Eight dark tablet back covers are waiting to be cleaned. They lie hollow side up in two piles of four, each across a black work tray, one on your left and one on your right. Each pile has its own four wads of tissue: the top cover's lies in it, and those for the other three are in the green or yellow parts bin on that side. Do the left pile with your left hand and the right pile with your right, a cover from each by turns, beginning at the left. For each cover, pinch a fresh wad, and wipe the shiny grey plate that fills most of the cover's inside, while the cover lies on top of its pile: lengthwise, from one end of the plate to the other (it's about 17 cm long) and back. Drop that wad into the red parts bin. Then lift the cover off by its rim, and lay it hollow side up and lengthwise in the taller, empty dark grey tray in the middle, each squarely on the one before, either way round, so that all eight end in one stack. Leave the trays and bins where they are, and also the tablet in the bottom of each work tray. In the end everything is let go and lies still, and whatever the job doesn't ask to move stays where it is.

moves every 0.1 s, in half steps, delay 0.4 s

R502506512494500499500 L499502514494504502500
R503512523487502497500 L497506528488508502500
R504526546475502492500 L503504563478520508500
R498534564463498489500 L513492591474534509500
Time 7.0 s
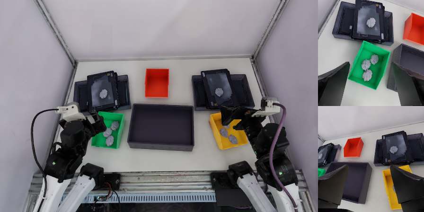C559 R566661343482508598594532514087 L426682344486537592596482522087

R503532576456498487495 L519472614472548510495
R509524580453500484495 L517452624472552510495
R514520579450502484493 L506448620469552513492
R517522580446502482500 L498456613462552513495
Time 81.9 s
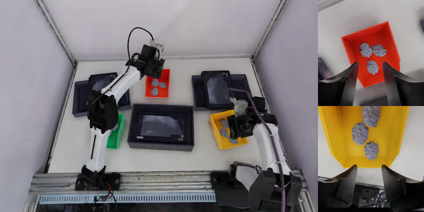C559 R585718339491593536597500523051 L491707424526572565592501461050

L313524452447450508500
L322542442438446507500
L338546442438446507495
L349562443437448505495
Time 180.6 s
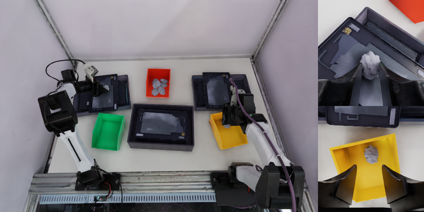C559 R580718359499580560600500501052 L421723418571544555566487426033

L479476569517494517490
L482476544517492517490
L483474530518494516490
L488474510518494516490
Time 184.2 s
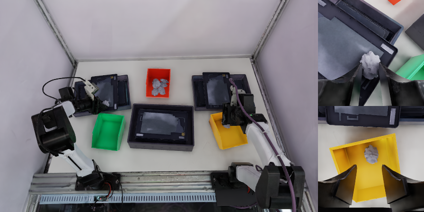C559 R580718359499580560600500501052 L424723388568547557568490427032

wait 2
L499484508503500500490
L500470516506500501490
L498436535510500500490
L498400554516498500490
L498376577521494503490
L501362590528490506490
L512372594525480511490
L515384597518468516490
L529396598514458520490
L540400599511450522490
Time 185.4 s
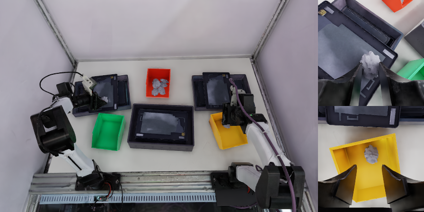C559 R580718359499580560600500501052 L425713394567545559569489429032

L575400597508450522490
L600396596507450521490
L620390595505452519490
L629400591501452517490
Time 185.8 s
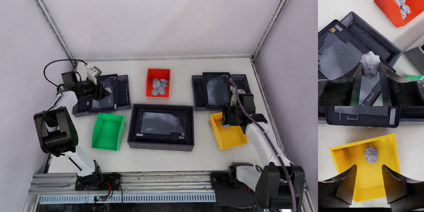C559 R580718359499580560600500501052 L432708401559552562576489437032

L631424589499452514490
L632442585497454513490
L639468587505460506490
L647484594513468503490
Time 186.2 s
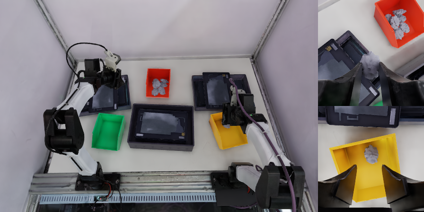C559 R580718359499580560600500501052 L455696411546559567584496446032

L624518582514476501490
L601542572513482500490
L562538553510484500490
L541516547514486499490
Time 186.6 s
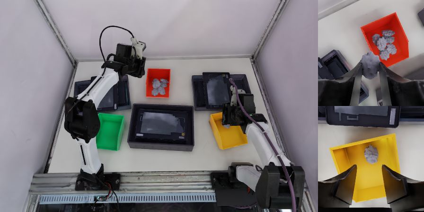C559 R580718359499580560600500501052 L484697422535565567589498455032

L523472546522488495522
L514444545526490494522
L511430548528490493520
L511430548528490493500
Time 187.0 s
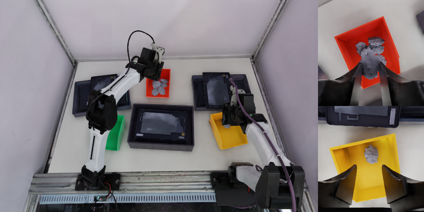C559 R580718359499580560600500501052 L494713423531572562590499457032

L511432545526490491500
L512438542525492492500
L511448538523492494500
L511458532521496493500
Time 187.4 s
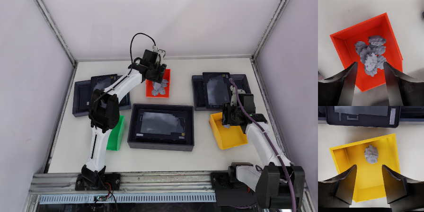C559 R580718359499580560600500501052 L494713424530572563591499458053

L509472521513498494500
L509484511507500496500
L508492504
L506496501
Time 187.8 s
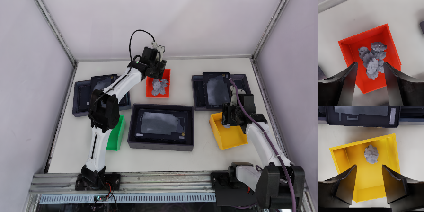C559 R580718359499580560600500501052 L494707429528566570592501462053

hold
L500504497
L497504497
L497504497
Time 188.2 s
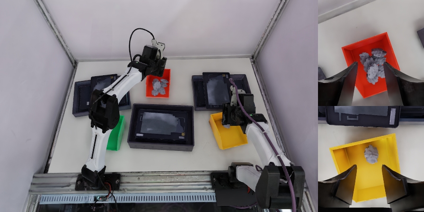C559 R580718359499580560600500501052 L495705430529563572592501462053

L497504497
L497504497
L499504498
L499504498
L499504498
L497504497
hold
L499504498
L499504498
L499504498
hold
L488488495
L477474491
L445446481496498501500
L419416471496496501500
L376416460486484501500
L348426451477476503500
L331472440461466506496
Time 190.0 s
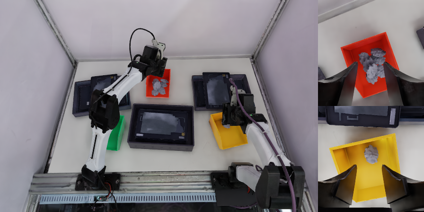C559 R580718359499580560600500501052 L494706429529566570592500462053

L328522430447458508500
L328554424435454507494
L329556421435450507500
L341562427437452505500
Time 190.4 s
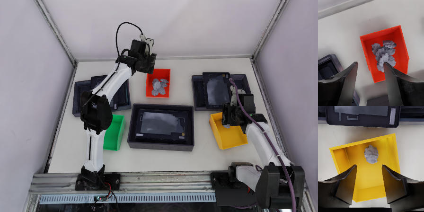C559 R580718359499580560600500501052 L472698425519573566597499474051

L352580428435456507500
L395598436440468506500
L434604445446478503500
L474590456459490503500
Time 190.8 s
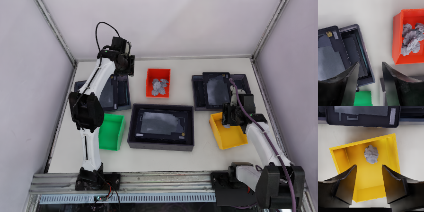C559 R580718359499580560600500501052 L446704418503588547600497498047

L497572468470496501500
L511546478483498501500
L516530484490498500500
L520524486493500501500
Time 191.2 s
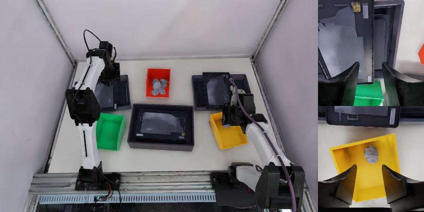C559 R580718359499580560600500501052 L434718413497597526599500511047

L521528485493500501500
L517528486493500501500
L511524485493500501500
L505518488493498501500
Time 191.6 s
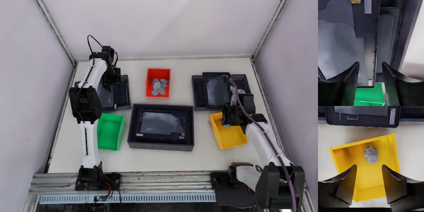C559 R580718359499580560600500501052 L435723412497598521599500512047

L504518486493498501500
L504518486493500501500
L503518485493500501500
L503516487493500501500
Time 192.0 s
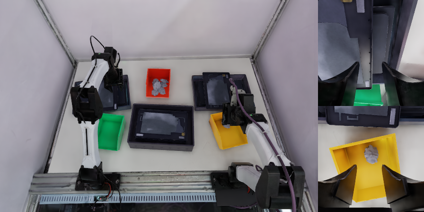C559 R580718359499580560600500501052 L437724412498598521599500511047

L502512490
L502506496
L502502496
hold
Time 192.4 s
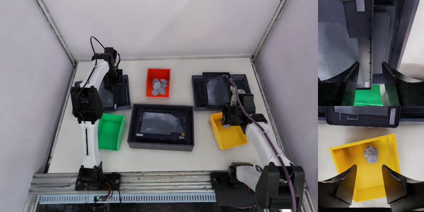C559 R580718359499580560600500501052 L437725410497598519599500512047

hold
hold
hold
hold
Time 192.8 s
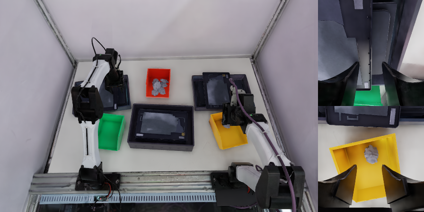C559 R580718359499580560600500501052 L437726410497598518599501512047

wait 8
L498498501501500502460
L498498501501500502460
L498498501500500500466
L501498502502500499493
hold
hold
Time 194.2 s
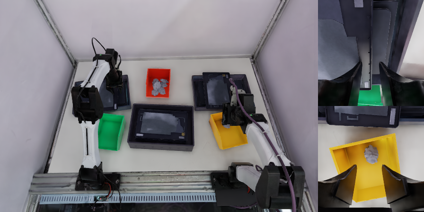C559 R580718359499580560600500501052 L437726410497598518599501512005

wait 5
L501490502
L501480502
L501456502
L501434502
L500424503
L499430506
L497460497
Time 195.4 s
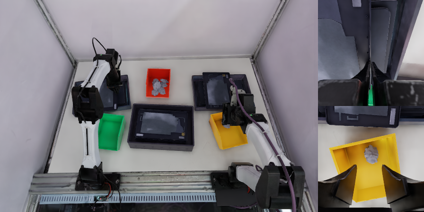C559 R580718359499580560600500501052 L438726409497598517599501512003

L498484491
L498498491
L500496497
L500492503
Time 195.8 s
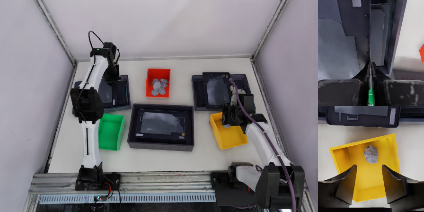C559 R580718359499580560600500501052 L438715411497598521599500512003

L499492506
L499492506
L499494506
L500496503
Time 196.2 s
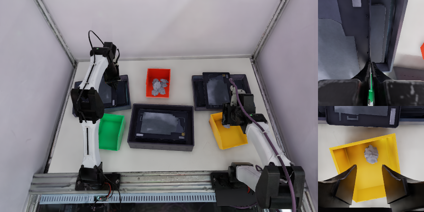C559 R580718359499580560600500501052 L438716409497598517599501512003

hold
hold
hold
hold
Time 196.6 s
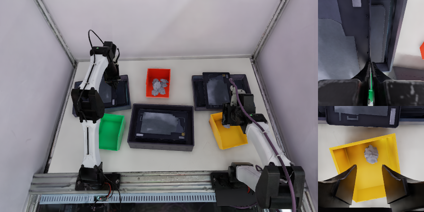C559 R580718359499580560600500501052 L438715410497598518599501512003

hold
R500512503 L505492493
R501524507497498500500 L511482485
R501550514493498501500 L528466464500506500498
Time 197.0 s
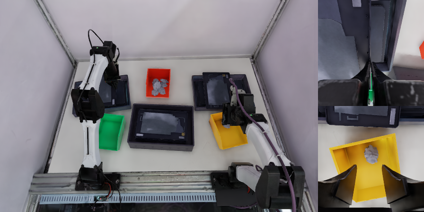C559 R580718359499580560600500501052 L438715410497598518599501512003

R502574519489498499500 L545450442500512500498
R504578517489498499500 L568446410500534500498
R502566519494498499500 L587438395507552499498
R501544520 L593444390510572497498
R502530522507498499500 L595456395513584494498
R501526517506498498500 L593472405515590493498
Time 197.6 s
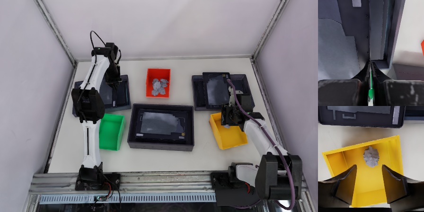C559 R580727360499584554600501501052 L442715403497599513600502508003

R501526514 L589486406512592493498
R502520509 L587488405511594494498
R501512504 L586486406509596492498
R500506500 L587484405509596492498
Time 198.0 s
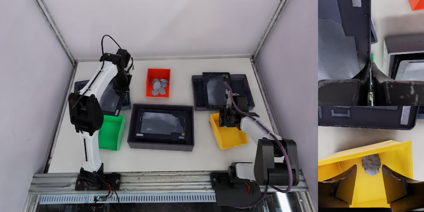C559 R580733362499584554600501501052 L456709384503599513596501472003

R500504500 L588486402508596491498
R500506497 L587488397506596492498
R499506496 L586490393505594491498
R499506496 L586492390504594492498
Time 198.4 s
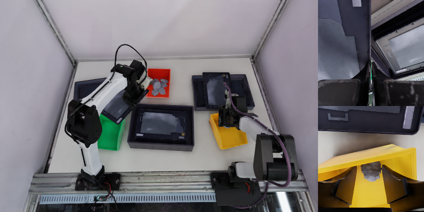C559 R580735364499584554600501501052 L469709369509599510575500433003

L586492387504592492498
L578496397504584492498
L569500404501574492498
L543516433501552492498
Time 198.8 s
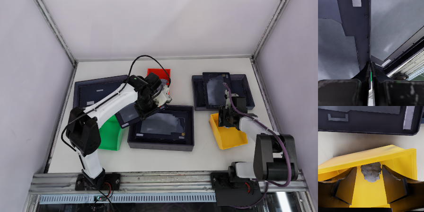C559 R580736363499584554600500501052 L482708353514599505537499407003

L525530458501536492498
L509538480502520493498
L505534491502512493498
L507522496502508490498
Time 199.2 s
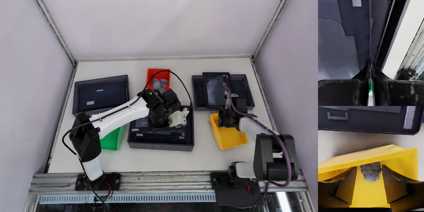C559 R580736364499584555600500502052 L495710337515599498497498400003

L507518499504506489498
L506512498502506490498
L505506496502506493498
L503500495502504493498
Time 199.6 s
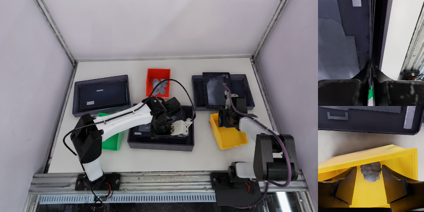C559 R580736363499584555600500502052 L495715336514599497493498400003

L503500495502504493498
L502500496501504494498
L501500494501504494498
L501498494501504494498
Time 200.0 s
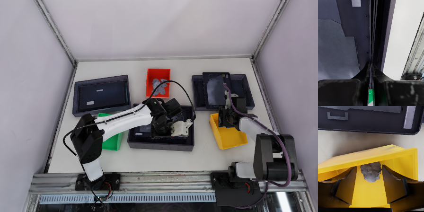C559 R580736363499584555600500502052 L495716336516599498493499400003

L501496494501504494498
L501498494
hold
hold
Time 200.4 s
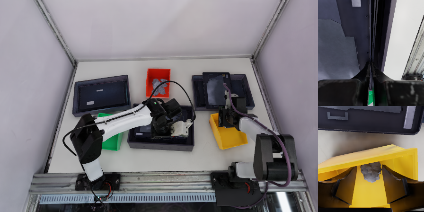C559 R580736363499584555600500502052 L495717336517599498492499400003

hold
hold
R500500500500500500460 L502502499498500501514
R502500499500502500460 L502502499498500501512
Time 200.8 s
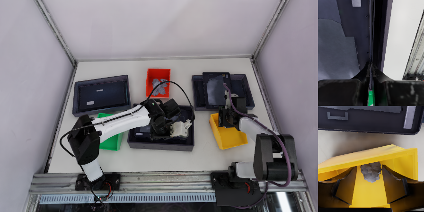C559 R580736363499584555600500502052 L495716336519598498491500400003

R500500500500500500469 L502500499498500501510
R500500500500500500479
R500500500501500502479
R500498500501500502479
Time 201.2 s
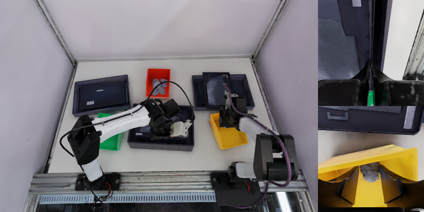C559 R580736363499584555600500502034 L495716336519598498491500400014

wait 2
L498486501
L500472500
L497440503500496500500
L491416502
R500484500 L458414509500476500508
R500470500 L425422513502456499508
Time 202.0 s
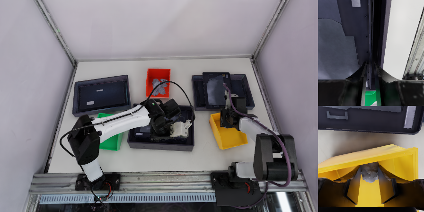C559 R580736363499584555600500502034 L496715336519598498491500400014

R499442493 L379448520503428497517
R501418489 L349462534506404495512
R502396493500502500490 L334484538506390495519
R502390493500504500490 L341494543509384495512
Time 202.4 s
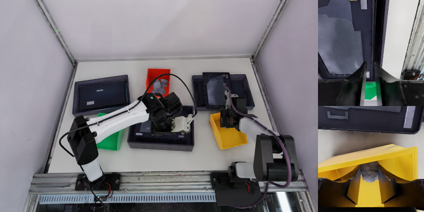C559 R580735363499584555600500501034 L494703337522597501499501400023

R515396511509520495490 L351498545511384494519
R526404528516536492490 L358500547514384491511
R540408558534560488490 L359498552516384492518
R549402584549578488490 L357498553516384492511
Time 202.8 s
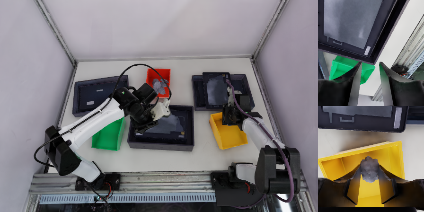C559 R580720363500581559600500501034 L470698342523596514547502412045

R531424597554590487490 L354496553515386493519
R515440607557598487490 L353498551515388493512
R500466604550602485490 L379500542512408495513
R500482594546604483490 L406502534512430498505
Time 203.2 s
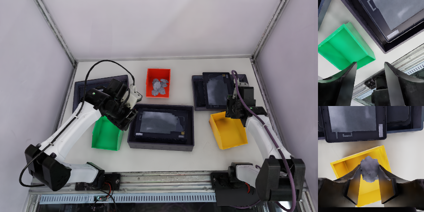C559 R584710367514575565599496483034 L451697347517594528583502444064

R499502589544596482490 L445504522508458501500
R492522584543584480490 L469504515507476502500
R493544558536564484490 L480506511505484503500
R494554534527546486490 L482506510505486503500
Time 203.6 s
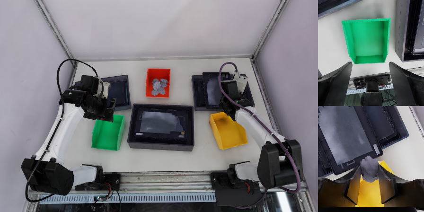C559 R581709383549560563582494443034 L431696353504593538600499491079

R502538506520530489490 L484506508504488505500
R506520495518520490490 L484506508504488505500
R505508491514514491490 L484504506504490505500
R507512484510510490490 L488502505503494503500
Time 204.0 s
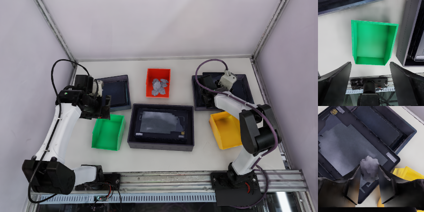C559 R578719391567552554565496424034 L431696354503592538600498495079

R507512484505508491490 L493500504
R506512485502506490490
R507506489502504490490
R507504489500504490490
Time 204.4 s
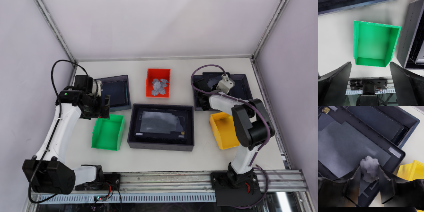C559 R577722390570549552560500420034 L429697355500592539600500499079

R505504491500504490490
R507504489498504491490
R505504491498504491490
R505504491498504491490
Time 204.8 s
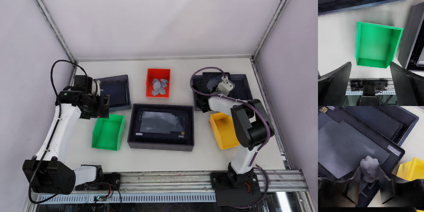C559 R577723390571547553559502419034 L428696355500592540600501500079

R505506491498502491490
R505506491496502493490
R506506492495502494490
R505506493496502495490
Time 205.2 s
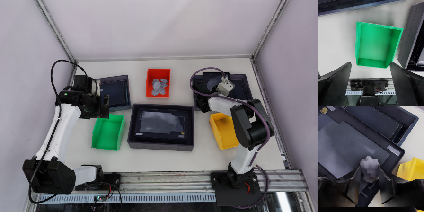C559 R577723389571546553558502419034 L428696355500592540600501500079

R506506495495500497490
R505504496
R505504496
R502504496
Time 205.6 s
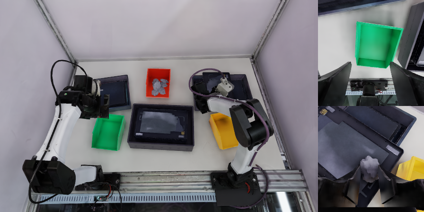C559 R577723389573544552558502418034 L428696355500592540600501500079

R500504497
R500504497
R500504497
R500504497
R500504497
R500504497
R500504497
R500504497
R500504497
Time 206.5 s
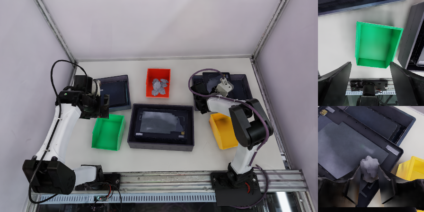C559 R577723389573544552558501418034 L428696355500592540600501500079

R500504497
R500504497
R501498504
R500494513
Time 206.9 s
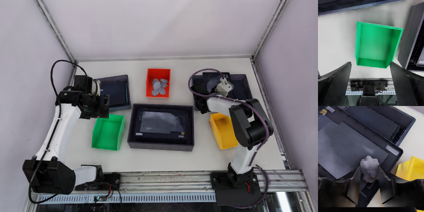C559 R577723389573544552558500419034 L428696355500592540600501500079

R503492532
R504492551
R505492571505502503490
R506490589512504508490
R502488600517504512490
R497486606523502515490
R495482610523502515490
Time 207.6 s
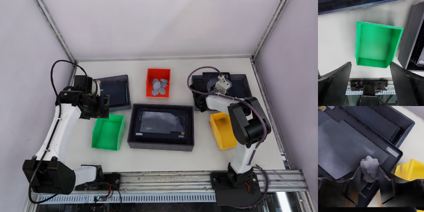C559 R578723391574545549559489420034 L428696355500592540600501500079

R495478629526502515490
R498480623526502515490
R498482608524502514490
R498476608524502514490
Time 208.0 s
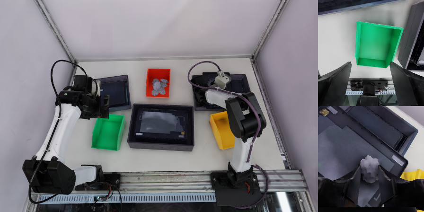C559 R579723401575546548559486420034 L428696355500592540600501500079

R498472608526502512490
R498472605525502511490
R497472603523502509490
R497474601523500509490
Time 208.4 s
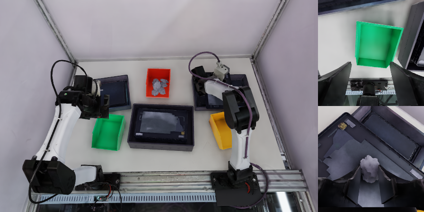C559 R580724412575546548559488420034 L428696355500592540600501500079

R498474595522500511490
R498474577522502511490
R497474565522502511490
R496474539523502509490
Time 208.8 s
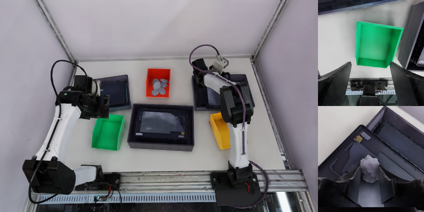C559 R580724424575546548558489420034 L428696355500592540600501500079

R495474525523502509490
R493474504523502509490
R493474485523502509490
R492474465523502509490
